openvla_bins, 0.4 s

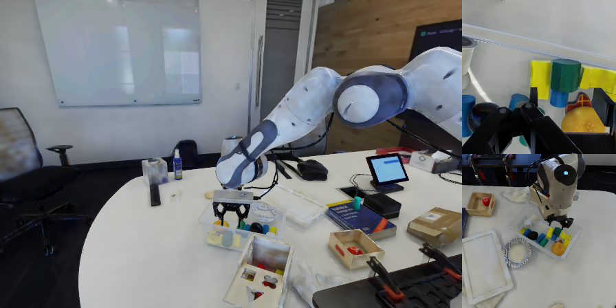R 0 272 920, -3 95 30, -100 -5 6, 61. Camera 669, 2 -94 -34

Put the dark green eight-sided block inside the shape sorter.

127 132 131 127 129 128 171
